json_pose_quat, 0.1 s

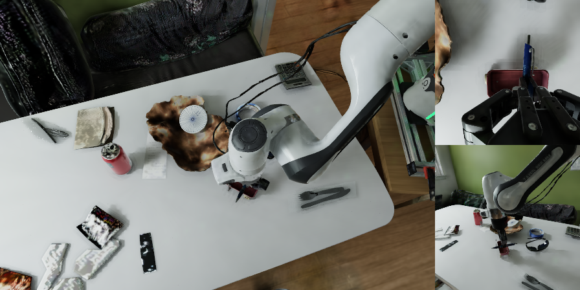R 608 326 60, -7 -9 -99, -90 44 2, 10. Camera 674 623 881, 3 -46 -89, -100 -7 0
{"arm": {"position": [0.608, 0.326, 0.060], "rotation": [0.053, 0.527, -0.848, 0.019], "gripper": 0.010}}

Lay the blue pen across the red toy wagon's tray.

{"arm": {"position": [0.613, 0.328, 0.056], "rotation": [0.040, 0.529, -0.847, 0.024], "gripper": 0.000}}
